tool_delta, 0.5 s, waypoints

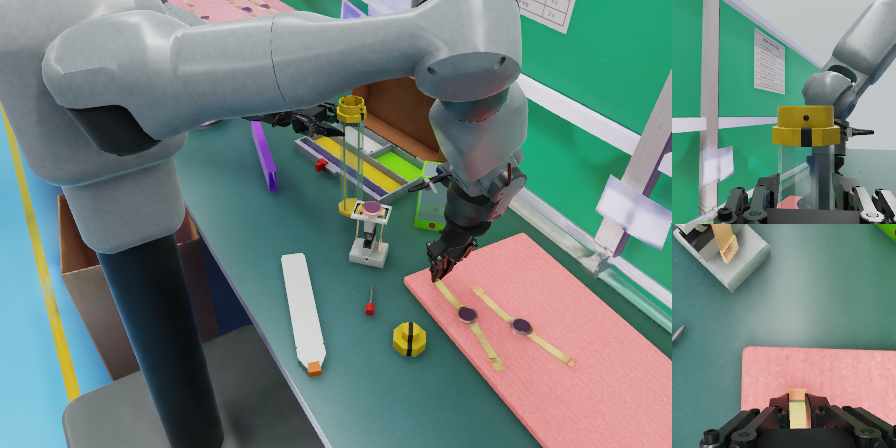R 193 761 724, -11 98 17, 87 1 50, 15. L 24 557 921, 74 -11 -66, -67 0 -75, 45. Camera 793, 0 66 76, 100 0 0

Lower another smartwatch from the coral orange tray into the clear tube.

R485503457496562503496 L500500500500500500485
